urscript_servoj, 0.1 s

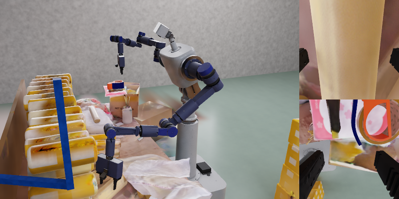R joints 31 10 11 -119 101 106 48, 359 -524 414, -1 0 -100, -13 -99 0, 50. L joints 14 90 -86 -45 3 91 -42, 693 509 79, 13 11 -99, 63 -77 0, 82. Base. Head -11 60. Camera 864 1667 975, -31 -89 -34, -94 33 0
servoj([0.5359, 0.1677, 0.1995, -2.0748, 1.7588, 1.8548, 0.8304]) # right
rq_move(101) # right
servoj([0.2523, 1.5685, -1.4969, -0.7939, 0.0569, 1.5838, -0.7286]) # left
rq_move(0) # left
set_base([0.000, 0.000, 0.0000])
set_head([-0.1901, 1.0453])

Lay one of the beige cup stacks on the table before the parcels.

rq_move(100) # right
servoj([0.2522, 1.5685, -1.4969, -0.7325, 0.0594, 1.5230, -0.7303]) # left
set_base([0.000, 0.000, -0.0002])
